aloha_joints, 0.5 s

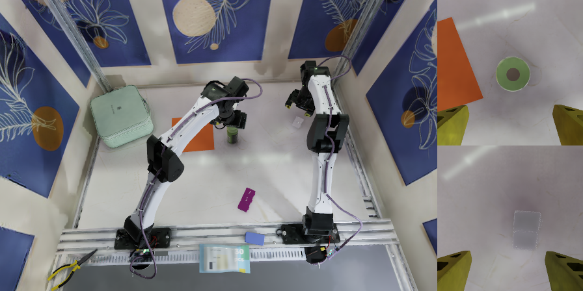R joints -4 142 138 -77 -1 27, 512 -344 69, 14 1 -99, -51 -86 -8, 66. L joints -43 134 142 -79 -6 -26, 394 -33 158, 30 -13 -94, -27 -96 5, 76. Camera -161 -7 925, 51 2 -86, -2 -100 -4
[-0.746, 2.346, 2.473, -1.377, -0.109, -0.453, 0.82, -0.074, 2.474, 2.410, -1.352, -0.017, 0.473, 0.71]

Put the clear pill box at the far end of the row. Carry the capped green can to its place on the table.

[-0.757, 2.369, 2.505, -1.438, -0.093, -0.456, 0.81, -0.086, 2.519, 2.480, -1.450, -0.008, 0.488, 0.70]
